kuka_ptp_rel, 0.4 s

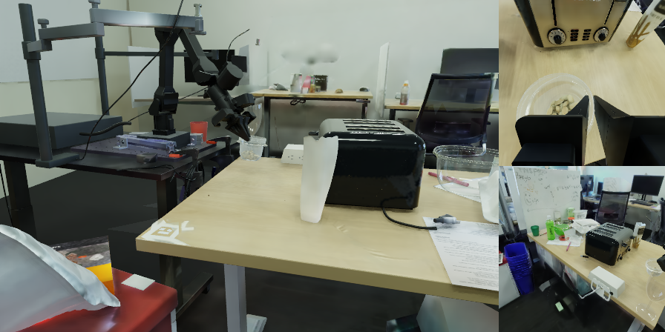R joints -20 97 43 7 -2 -16, 387 -132 128, 65 -20 -73, -11 -98 17, 4. Camera 783 -1137 338, -35 90 -27, 93 36 0

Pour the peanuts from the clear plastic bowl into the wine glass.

PTP_REL {A1 3.29, A2 -6.77, A3 12.27, A4 -24.66, A5 -2.37, A6 -29.85}
GRIP(0.0)
